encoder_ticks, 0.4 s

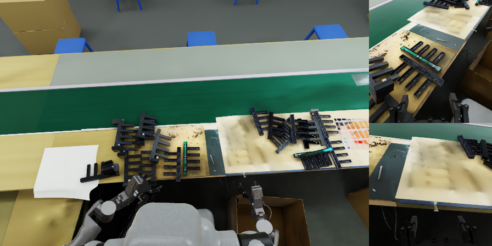R joints -50 1 29 -113 4 0 24, 273 -385 57, 88 -2 -47, 3 -99 10, 70. L joints 36 55 10 -131 -25 14 -15, 297 98 151, 52 -72 -46, -81 -59 0, 70. Camera 35 -49 1203, 48 -1 -87, -6 -100 -2
1483,2063,2377,758,2089,2047,2318,70,2460,2674,2163,555,1758,2208,1873,70

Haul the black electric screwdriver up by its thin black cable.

1499,2102,2306,914,2097,1916,2223,70,2368,2630,2305,623,1849,2151,1806,70
